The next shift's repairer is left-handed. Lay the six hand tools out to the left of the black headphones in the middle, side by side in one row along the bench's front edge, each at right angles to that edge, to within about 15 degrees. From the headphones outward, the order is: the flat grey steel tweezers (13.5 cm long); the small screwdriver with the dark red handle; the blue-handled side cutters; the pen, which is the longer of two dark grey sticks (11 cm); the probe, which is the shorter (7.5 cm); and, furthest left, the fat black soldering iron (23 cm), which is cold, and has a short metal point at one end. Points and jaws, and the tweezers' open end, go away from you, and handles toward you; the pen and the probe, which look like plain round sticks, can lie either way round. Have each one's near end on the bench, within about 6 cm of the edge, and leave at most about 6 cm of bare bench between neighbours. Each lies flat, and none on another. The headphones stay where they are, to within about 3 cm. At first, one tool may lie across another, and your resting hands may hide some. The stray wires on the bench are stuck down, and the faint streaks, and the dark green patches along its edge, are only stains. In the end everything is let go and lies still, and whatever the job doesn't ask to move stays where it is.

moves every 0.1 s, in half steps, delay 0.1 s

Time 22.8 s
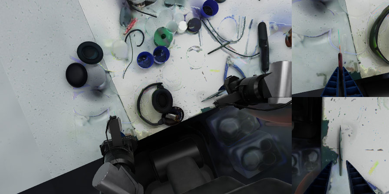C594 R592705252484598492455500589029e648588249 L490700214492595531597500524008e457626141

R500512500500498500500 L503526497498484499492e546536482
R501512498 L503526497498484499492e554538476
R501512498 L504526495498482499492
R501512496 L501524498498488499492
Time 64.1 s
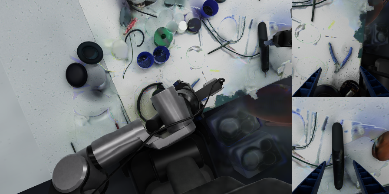C594 R640695303499598517600500509060e654581245 L560688250544588517550492413087e474619205

L513506500509522518500e526472536
L508504501506516513500e519478525
L504502501504510508500e512486515
Le504494506
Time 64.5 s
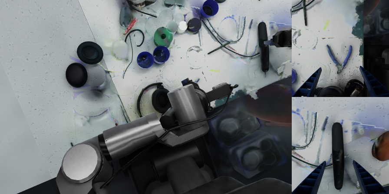C594 R640695303499598517600500509060e654581245 L561689250538591516540500409087e479615211

hold
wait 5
R498506499 L502510501
R499514497 L504522501
R497518495 L504526501
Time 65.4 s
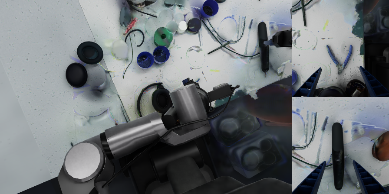C594 R640696303499598517600500509060e654581245 L562690251537592516539501408087e480615211

R497518495 L502528501
R497518497 L502528501
R499518497 L503528499
R499518497 L503528499
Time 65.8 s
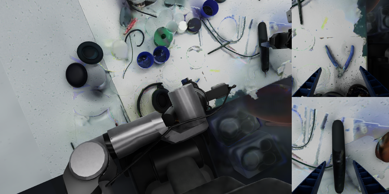C594 R640700302499598517600500509060e653583246 L562696251537592516539501408087e481617210

R499520497 L500528500
R499520497 L500528500
R499518497 L500528500
R499518497 L503526499
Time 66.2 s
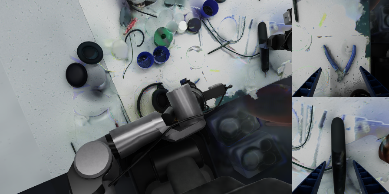C594 R640704302499598517600500509060e652586247 L562702251537592516539501408087e483619209

R498518499 L501526498
R498518499 L501528498
R498518499 L500528500
R498518499 L501522498e506500502
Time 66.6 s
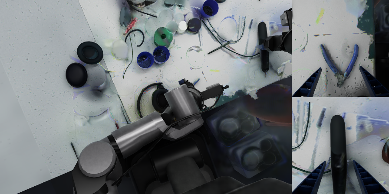C594 R640707302499598517600499509060e651588247 L562707251537592516539501408087e484621209

R498516499 L501518498e503498503
R498512499 L499512502
R498508499 L502508501
R497504501499500502460 L502504501501500498460
